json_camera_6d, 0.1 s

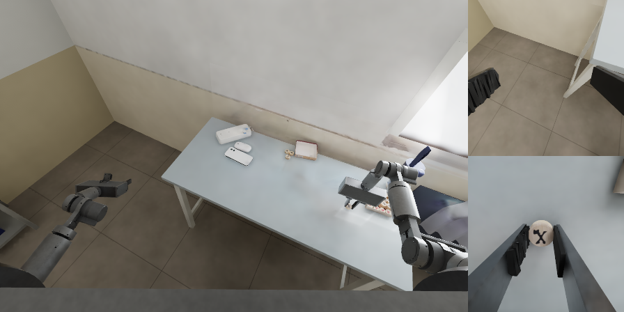R 557 237 1073, -1 64 77, 91 33 -26, 25. L -537 116 1034, 1 -13 99, 100 4 -1, 96. Base. Camera 1008, 1 -64 -77
{"right": {"position": [0.557, 0.237, 1.073], "rotation": [0.421, -0.694, 0.585, 0.907, 0.329, -0.263], "gripper": 0.025}, "left": {"position": [-0.537, 0.116, 1.034], "rotation": [0.040, -0.990, -0.134, 0.999, 0.041, -0.005], "gripper": 0.096}, "base": [0.000, 0.000, 0.000]}

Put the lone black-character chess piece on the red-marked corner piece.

{"right": {"position": [0.564, 0.221, 1.053], "rotation": [0.421, -0.694, 0.585, 0.907, 0.329, -0.263], "gripper": 0.021}, "left": {"position": [-0.537, 0.116, 1.034], "rotation": [0.040, -0.990, -0.134, 0.999, 0.041, -0.005], "gripper": 0.096}, "base": [0.000, 0.000, 0.000]}
